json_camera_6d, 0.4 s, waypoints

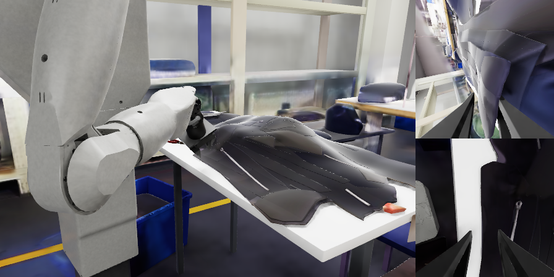R -14 40 993, 21 64 74, 78 -56 27, 39. L -331 -130 1530, 81 35 46, -43 90 6, 31. Camera 359, 0 -96 -26
{"right": {"position": [-0.014, 0.040, 0.993], "rotation": [-0.590, -0.519, 0.619, 0.781, -0.562, 0.274], "gripper": 0.039}, "left": {"position": [-0.331, -0.130, 1.530], "rotation": [0.396, 0.248, -0.884, -0.427, 0.902, 0.062], "gripper": 0.031}}

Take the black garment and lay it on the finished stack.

{"right": {"position": [-0.007, 0.056, 1.032], "rotation": [-0.604, -0.516, 0.608, 0.772, -0.567, 0.286], "gripper": 0.040}, "left": {"position": [-0.354, -0.127, 1.522], "rotation": [0.397, 0.250, -0.883, -0.426, 0.902, 0.064], "gripper": 0.032}}
